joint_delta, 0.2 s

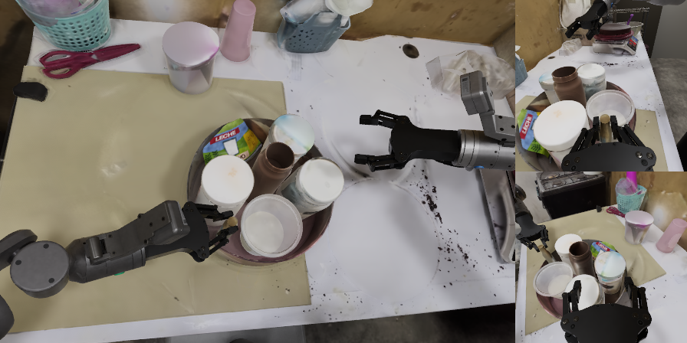R joints 18 64 -25 -114 48 25 43, 398 -108 243, 30 85 -43, 94 -34 -1, 71. L joints -16 86 60 -117 -54 -25 -32, 284 116 164, 24 -94 -23, -97 -25 0, 18. Camera 161 197 695, 36 -23 -90, -10 -97 21

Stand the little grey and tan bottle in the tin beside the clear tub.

R500500500500500500500501 L507479507521514492502486
